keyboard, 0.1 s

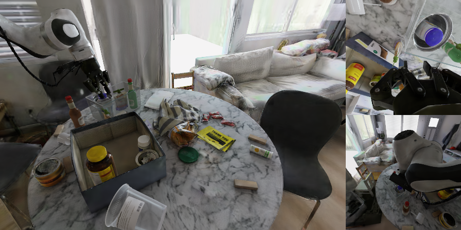R -316 374 706, 29 95 -10, 31 1 95, 46. Camera 551, 0 57 82, 100 0 0

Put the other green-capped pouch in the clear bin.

> s5 e2
